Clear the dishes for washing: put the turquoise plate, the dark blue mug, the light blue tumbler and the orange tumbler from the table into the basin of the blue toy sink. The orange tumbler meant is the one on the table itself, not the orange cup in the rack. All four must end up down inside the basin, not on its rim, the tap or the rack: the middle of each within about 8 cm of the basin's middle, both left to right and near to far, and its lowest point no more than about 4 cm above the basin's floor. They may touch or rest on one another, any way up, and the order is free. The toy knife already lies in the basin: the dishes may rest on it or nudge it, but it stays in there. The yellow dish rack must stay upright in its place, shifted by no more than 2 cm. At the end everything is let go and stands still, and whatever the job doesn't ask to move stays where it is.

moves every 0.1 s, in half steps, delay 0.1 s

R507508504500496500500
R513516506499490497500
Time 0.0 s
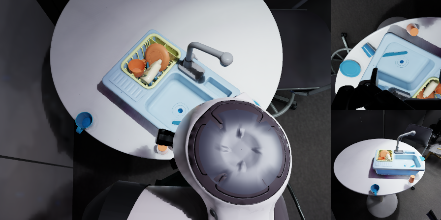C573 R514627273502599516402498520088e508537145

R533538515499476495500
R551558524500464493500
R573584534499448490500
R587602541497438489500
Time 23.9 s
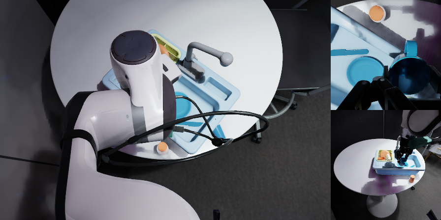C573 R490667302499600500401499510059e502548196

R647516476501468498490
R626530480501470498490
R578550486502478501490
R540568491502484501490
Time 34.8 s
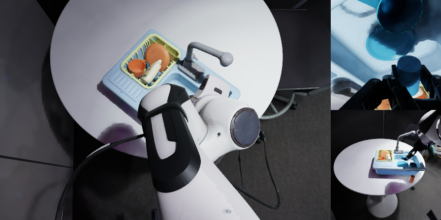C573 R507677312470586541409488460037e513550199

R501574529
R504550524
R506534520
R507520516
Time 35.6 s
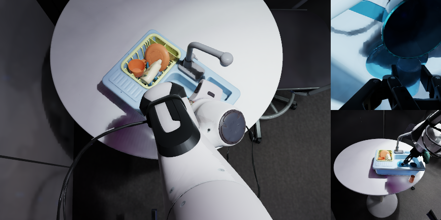C573 R506689315471586541409488460037e515557209

R502508508503498499516
R503508507503498499508
R504508505
R502504504
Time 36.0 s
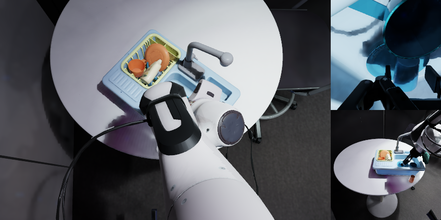C573 R506690316471586542409489460054e516557209

hold
hold
hold
hold
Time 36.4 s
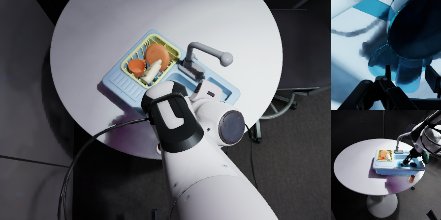C573 R507690316471586542409489459054e516557209

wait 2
R504488493
R508478486
R518446471498502499500
R526416453497504501500
R524392426493514500500
R516380400486524501500
R498392387479534499500
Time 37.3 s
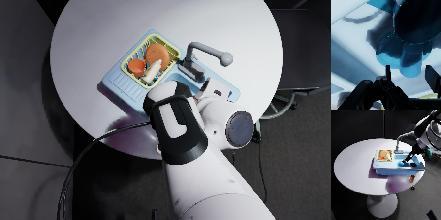C573 R511681315474586544407490464054e515553203

R483410380477542500500
R471434382474548501509
R469454388472552500509
R471474401475552499507
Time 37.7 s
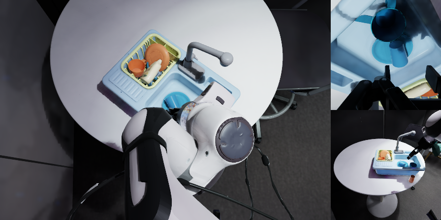C573 R509668304482590540402488484059e510544188

R478486419479542499500
R476496423479546499500
R475506422476552497500
R470512419472560497500
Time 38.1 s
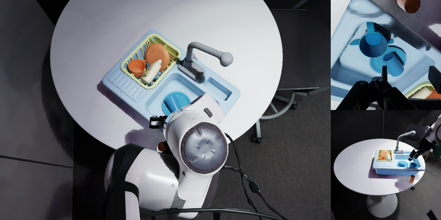C573 R504666295491593535401488507063e508541180

R465524414470568496500
R465532414468574495500
R472550422471568494500
R481566435474560493500
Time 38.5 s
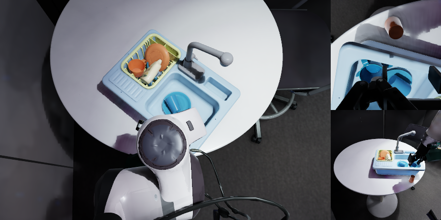C573 R497670286501597523408492538063e507540179

R492564455481542493500
R501560471485530493500
R509542482490518494500
R511524490494512494500
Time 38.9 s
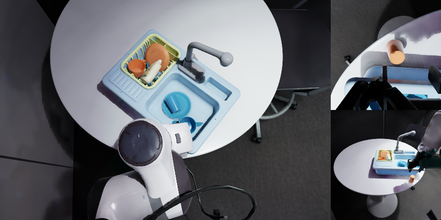C573 R494678280505599514418496556063e506541182

R510512495497508493500
R511506497497506493500
R511504497497504493500
R510504495497504493500
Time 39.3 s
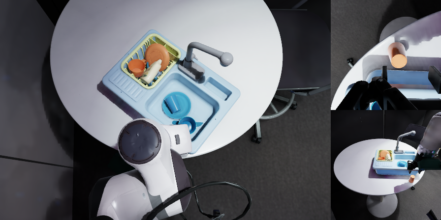C573 R494680280505599513419497559063e506542184

R510506495497504493500
R509504493496504495500
R508502495
R504500498
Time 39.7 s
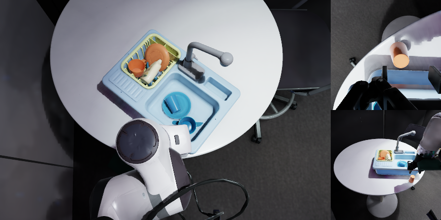C573 R495680279507599512420499560063e506542184

hold
hold
hold
hold
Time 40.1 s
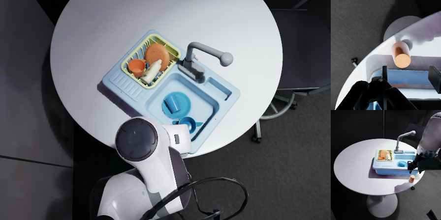C573 R495680279508599511420500560063e506542184

hold
R502512501
R502524501
R504556505
R504584512
R502588515
R501582517
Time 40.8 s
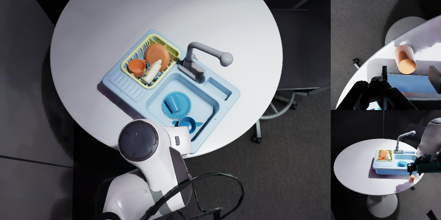C573 R496687278509599510420501560063e506544189

R499560518
R497540517
R495520516
R494508513505498503500
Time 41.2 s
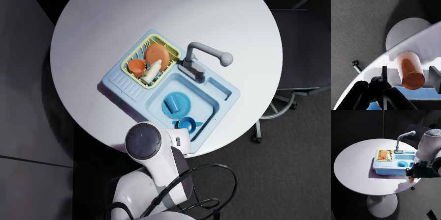C573 R497697279509599509420502560063e505548197

R494500510505498503500
R495498509505498503500
R496498507
R495498504
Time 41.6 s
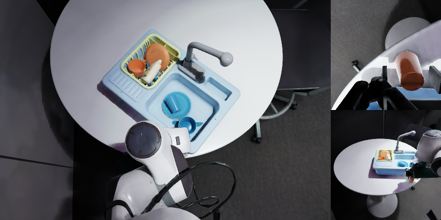C573 R497697280509599509420501560063e505549198

hold
hold
R500502496
R501502494
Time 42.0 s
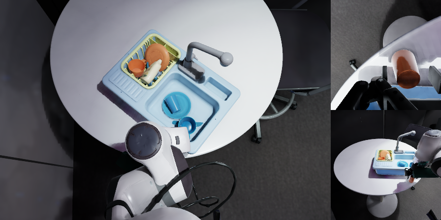C573 R496697281508599511420500560063e505549198

R503500495
R502500497
hold
hold
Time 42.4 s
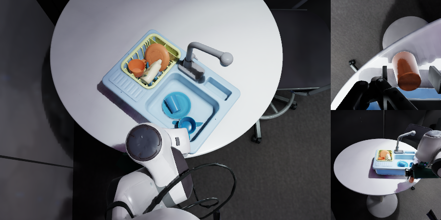C573 R496698281508599511420499560063e505549198

hold
hold
hold
hold
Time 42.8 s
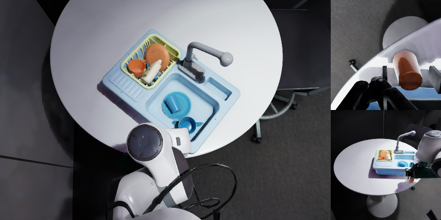C573 R496698281508599511420499559063e505549198

hold
R498498499500500500460
R498496499500500500460
R498498499500500500460
R498498499500500500460
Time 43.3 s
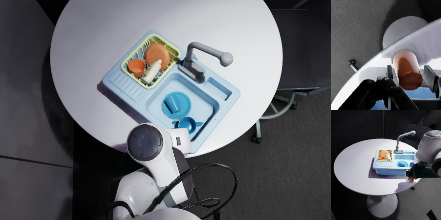C573 R496698281508599511420499559050e505549198

R492488493500500500461
R488478486500502500466
R485446479500502500466
R483414474500502500466
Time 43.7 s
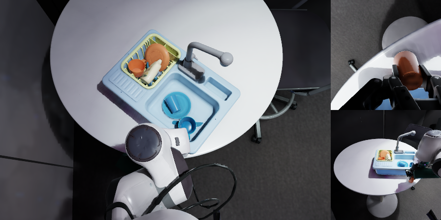C573 R495697281507599512419499559035e505548197

R488370477
R495334478
R507324488
R517328494
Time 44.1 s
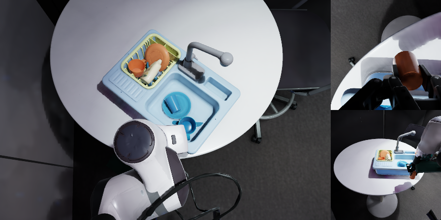C573 R493680280508599513419499559035e506543185

R546370525
R565412555
R593458591
R609490617493502503490
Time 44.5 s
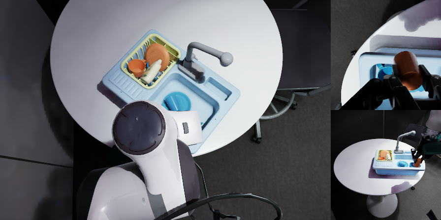C573 R500659284509599515419498559035e508539173

R618510634492502502490
R618520646492502502490
R596546632492502502490
R575566615493500503490
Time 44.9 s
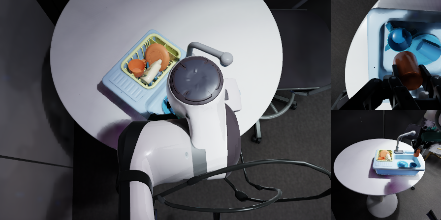C573 R519657300509598515420499559035e510542183

R542604581493500503490
R518630555493500503490
R502626539
R496612530
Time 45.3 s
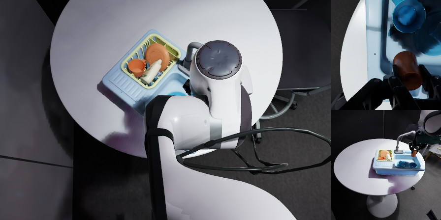C573 R528668309509599512420500559035e513548197

R496586526
R497564524
R498546522
R499534521
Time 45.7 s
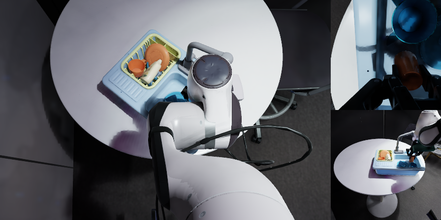C573 R527683310508599511419500559035e514554205

R499522518
R500516516
R500512516
R500512516
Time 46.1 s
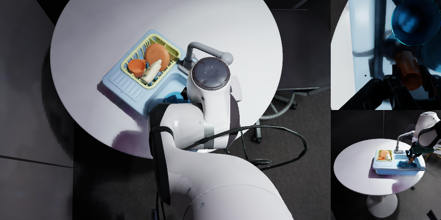C573 R527685310508599511419500559035e514555207

R500512516
R500512516
R499510513
R497508510
R496504507
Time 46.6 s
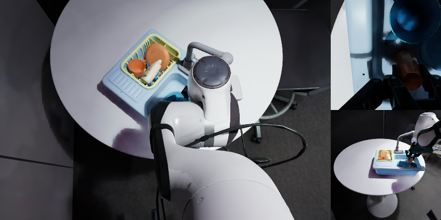C573 R528686312508599511420500559035e514556208

R496500502
hold
hold
R502498497
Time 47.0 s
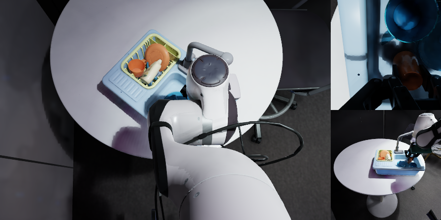C573 R527687313508599511420500559035e513557209

R500498496
R500498496
R500498496
R500498496
R500498496
R500498496
R500498496500500500516
R500498496500500500516
R500498496500500500516
R500498496500500500509
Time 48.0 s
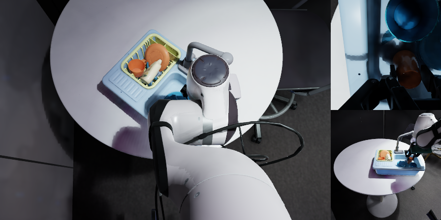C573 R527687313508599511420500560046e513557209

R499486495
R497474493
R494440487
R489408479
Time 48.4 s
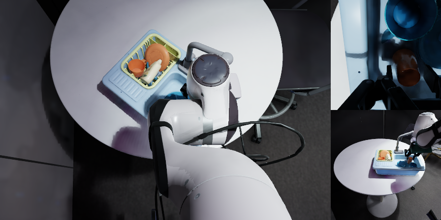C573 R527686313508599512420499560050e513556208

R479374464
R468352453
R463362445
R461382444
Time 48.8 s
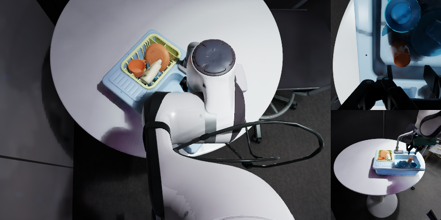C573 R525669311508599512419499559050e512550199

R469430451
R477470461
R487496471
R492506481
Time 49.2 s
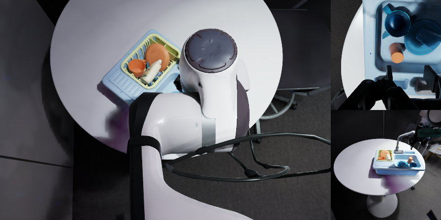C573 R521656306508599513419499559050e511544189

R495506490
R494502494
R495498497
R495498497
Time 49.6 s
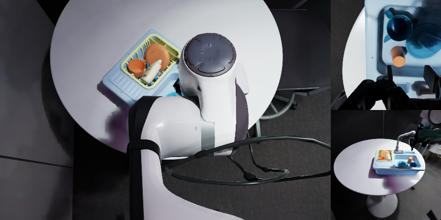C573 R521657304508599512419500559050e511544189

R495498497
R497498498
hold
hold
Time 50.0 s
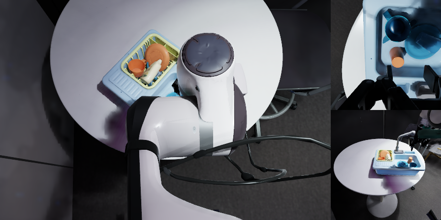C573 R520657304508599512420499560050e511544189

hold
hold
hold
hold
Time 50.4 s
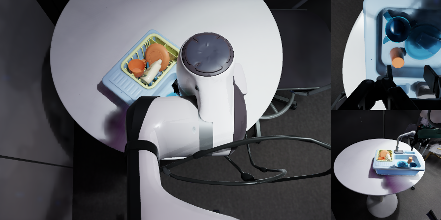C573 R520657304508599511420500560050e511544188

hold
hold
hold
hold
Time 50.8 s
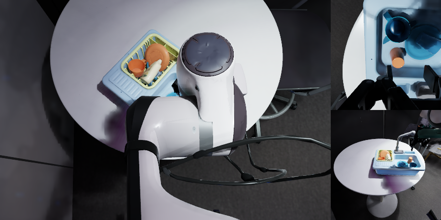C573 R520657304508599511420500560050e511544188

hold
hold
hold
hold
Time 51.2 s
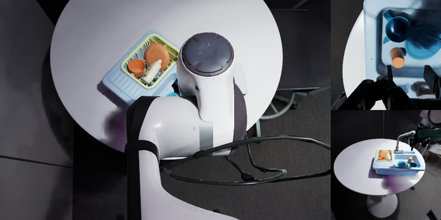C573 R520657304508599511420500560050e511544188

hold
hold
hold
hold
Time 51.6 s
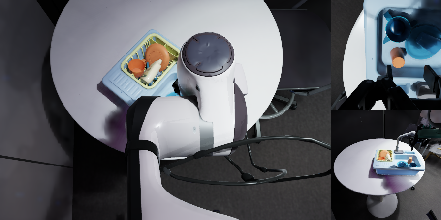C573 R520657304508599511420500560050e511544188

done
